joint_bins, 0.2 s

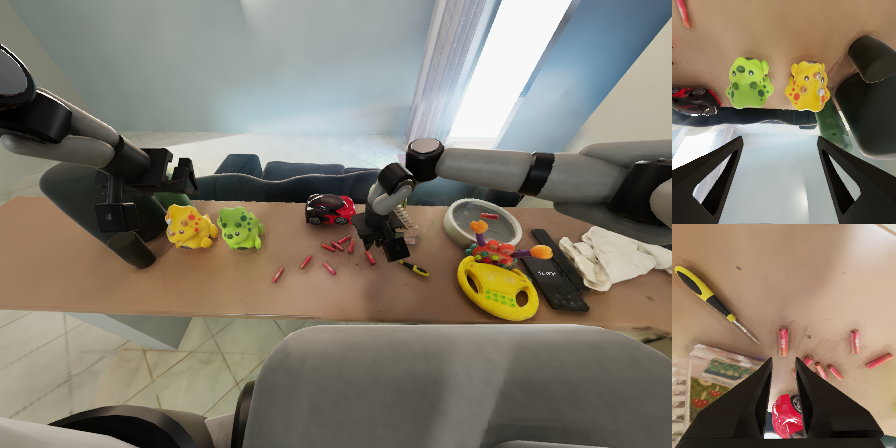R joints -61 39 -66 -107 -34 -50 -77, 398 -34 61, 0 -1 -100, -31 95 -1, 27. L joints -93 91 -81 -105 -75 -54 -10, 408 387 228, 46 2 -89, -3 100 1, 90. Torso joints 709. Base. Camera 64 61 491, 69 -1 -73, 0 -100 0

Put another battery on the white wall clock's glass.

130 127 128 128 125 128 129 82 128 128 128 128 128 128 128 255 128 128 128 128
